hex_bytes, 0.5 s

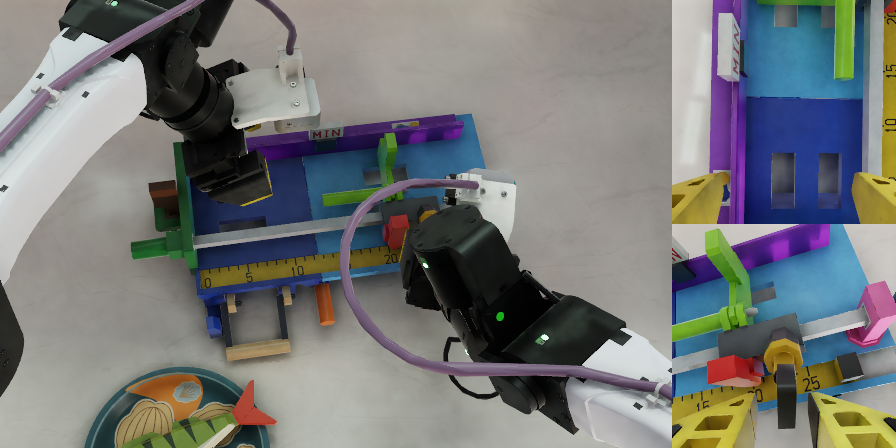R 129 746 311, -12 70 71, 98 18 -2, 25. L -52 734 402, 43 90 6, 18 -2 -98, 65. Camera 859, 4 91 41, 100 -4 0

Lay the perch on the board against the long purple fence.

7FA80281E8007F67FEBD7779B7374180C72F70A4A6
